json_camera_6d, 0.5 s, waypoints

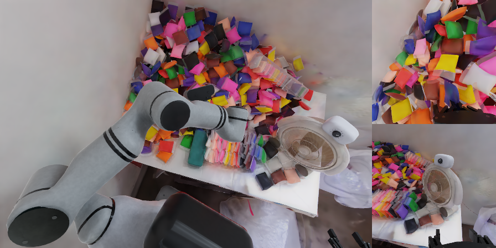R 463 329 501, 11 -53 84, 99 9 -7, 64. L -10 -46 734, -43 -12 89, 88 -30 38, 6. Camera 796, -1 -35 -94
{"right": {"position": [0.463, 0.329, 0.501], "rotation": [0.037, -0.841, -0.539, 0.993, 0.090, -0.072], "gripper": 0.064}, "left": {"position": [-0.010, -0.046, 0.734], "rotation": [-0.219, -0.946, -0.237, 0.876, -0.298, 0.379], "gripper": 0.006}}

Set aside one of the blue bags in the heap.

{"right": {"position": [0.463, 0.329, 0.501], "rotation": [0.037, -0.841, -0.539, 0.993, 0.090, -0.072], "gripper": 0.064}, "left": {"position": [-0.011, -0.047, 0.734], "rotation": [-0.227, -0.943, -0.242, 0.874, -0.307, 0.376], "gripper": 0.032}}
